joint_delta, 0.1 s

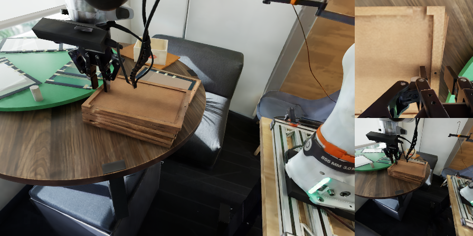R joints 18 20 -8 -106 3 127 89, 625 113 84, 0 0 -100, 99 15 0, 31. Camera 295 485 391, 21 -74 -65, -93 -36 12

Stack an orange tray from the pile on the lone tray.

R500500500500500500500497
